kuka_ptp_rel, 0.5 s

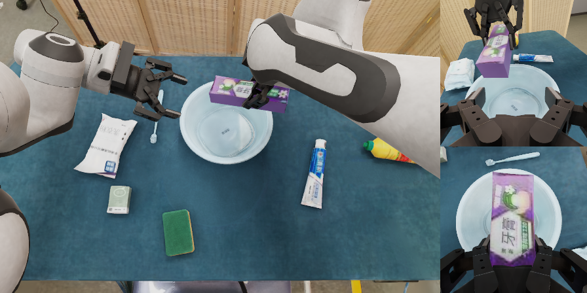R joints -32 21 43 -114 10 133 -121, 598 -96 203, 0 36 -93, 98 -19 -7, 50. L joints -9 26 13 -111 -71 99 96, 580 72 208, -7 -90 -44, -99 12 -8, 80. Camera 215 -31 826, 37 1 -93, 2 -100 0

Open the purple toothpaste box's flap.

R: PTP_REL {A1 -0.72, A2 1.02, A3 1.84, A4 0.21, A5 0.79, A6 0.43, A7 -5.65}
R: GRIP(20.1)
L: PTP_REL {A1 0.18, A2 0.10, A3 -0.20, A4 -0.02, A5 -0.01, A6 0.06, A7 0.08}
L: GRIP(80.0)
